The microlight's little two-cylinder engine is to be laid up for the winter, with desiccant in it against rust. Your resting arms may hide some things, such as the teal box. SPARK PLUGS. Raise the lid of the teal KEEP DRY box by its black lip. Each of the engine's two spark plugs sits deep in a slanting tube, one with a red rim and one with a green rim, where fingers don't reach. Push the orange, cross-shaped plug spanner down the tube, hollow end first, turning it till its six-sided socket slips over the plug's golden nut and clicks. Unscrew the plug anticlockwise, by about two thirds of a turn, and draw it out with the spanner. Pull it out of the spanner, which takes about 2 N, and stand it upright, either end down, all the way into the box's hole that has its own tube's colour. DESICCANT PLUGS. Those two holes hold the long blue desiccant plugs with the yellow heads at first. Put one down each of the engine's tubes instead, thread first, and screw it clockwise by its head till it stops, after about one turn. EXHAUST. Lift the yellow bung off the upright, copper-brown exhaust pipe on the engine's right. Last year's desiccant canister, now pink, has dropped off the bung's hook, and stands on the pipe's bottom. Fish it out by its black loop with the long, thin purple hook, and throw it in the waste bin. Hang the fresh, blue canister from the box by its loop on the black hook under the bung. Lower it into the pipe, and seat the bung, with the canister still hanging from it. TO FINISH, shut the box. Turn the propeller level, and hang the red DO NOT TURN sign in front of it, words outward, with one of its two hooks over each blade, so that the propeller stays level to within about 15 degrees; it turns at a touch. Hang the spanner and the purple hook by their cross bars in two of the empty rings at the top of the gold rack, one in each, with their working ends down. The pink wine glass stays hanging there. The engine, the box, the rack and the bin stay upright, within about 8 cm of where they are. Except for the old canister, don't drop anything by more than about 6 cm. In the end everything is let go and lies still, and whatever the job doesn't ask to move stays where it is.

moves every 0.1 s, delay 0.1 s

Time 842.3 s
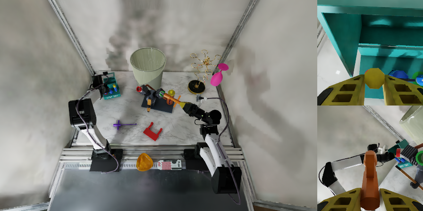C559 R533660351413486548522576561018 L395711414476572565594500535018

L503476491497501500490
L502473491
L503469490
L504464491499500500490
L505463486499501500490
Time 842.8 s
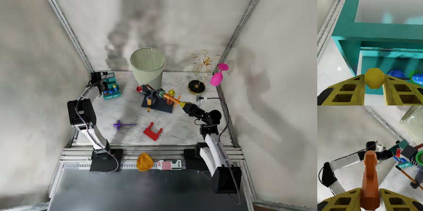C559 R533660351413486548522576561018 L395706414476574563594501535018

L506463482498501500490
L516453480502506498490
L525441482506511497490
L535438480511518495490
L543439478514524494490
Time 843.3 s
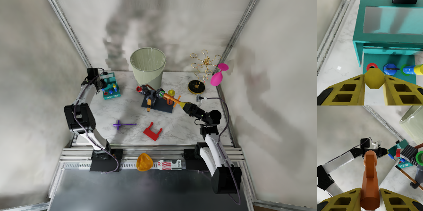C559 R533660351413486548522576561018 L397690410480573566595497532018

L547454474513528494490
L549472470511531494490
L547486470509532495490
L546487473511532495490
L543480475514531496490
